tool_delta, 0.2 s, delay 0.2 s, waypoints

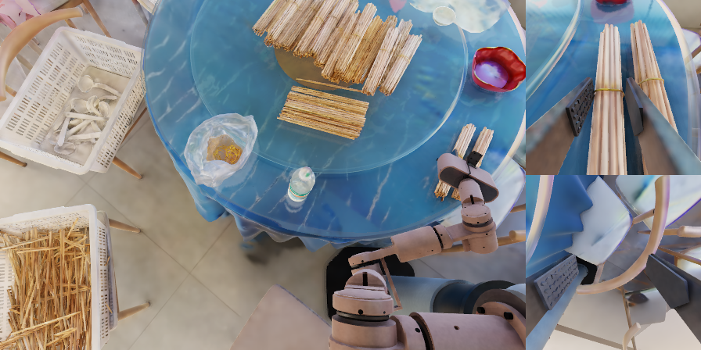R 966 846 297, 2 100 3, 100 -2 -8, 82. L 600 934 332, 38 65 66, 86 1 -51, 36. Camera 982, -2 96 28, 100 2 0

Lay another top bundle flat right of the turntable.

R500501500 L500500500501500499517
